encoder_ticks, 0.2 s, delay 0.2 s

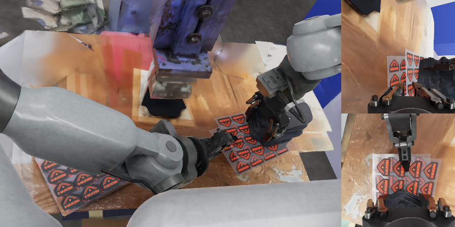R joints 76 58 -131 120 45 -27 -39, 367 -243 61, 5 -13 -99, 94 35 0, 61. L joints 167 64 -89 -113 -157 -31 -2, 352 -187 39, 40 -79 -46, 12 -45 88, 18. Camera -6 192 714, 52 -29 -81, -16 -96 24
2908,2706,557,3418,2565,1737,1605,61,3948,2775,1040,763,260,1694,2031,18

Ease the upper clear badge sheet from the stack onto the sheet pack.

2908,2706,557,3418,2565,1737,1605,60,3948,2768,1030,755,262,1697,2021,0
